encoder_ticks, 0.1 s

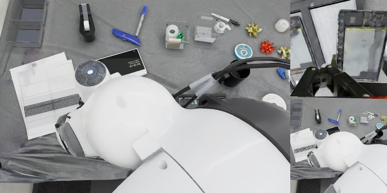R joints 45 20 -9 -142 8 163 40, 398 270 73, 2 1 -100, 21 98 1, 76. Camera 154 182 899, 35 -7 -93, -1 -100 7
2562,2276,1940,437,2137,3903,2497,76

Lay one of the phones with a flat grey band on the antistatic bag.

2622,2313,1924,524,2155,3832,2677,36
